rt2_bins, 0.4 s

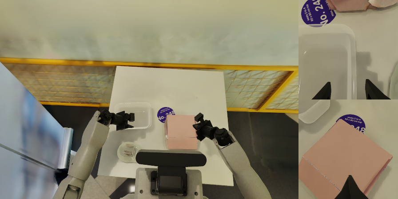R 469 -179 204, 52 50 -69, 67 -75 -3, 0. L 500 178 148, 13 -64 -76, -99 -8 -11, 40. Camera 10 39 1391, 46 3 -89, 3 -100 -2

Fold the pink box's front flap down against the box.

0 122 130 128 123 126 127 255 128 128 128 128 128 128 142
